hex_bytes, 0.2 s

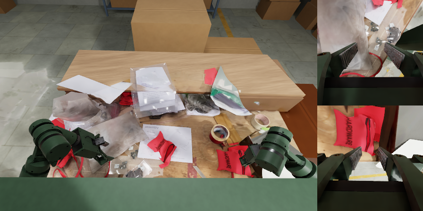R 435 734 192, 24 97 2, 97 -24 7, 42. L -231 706 239, 26 96 14, 47 0 -88, 68. Base. Head 0 54. Camera 849, 0 81 58, 100 -1 0

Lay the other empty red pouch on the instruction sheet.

80F7E493A80D80D8017CA8008008008008008002D7800800800800800
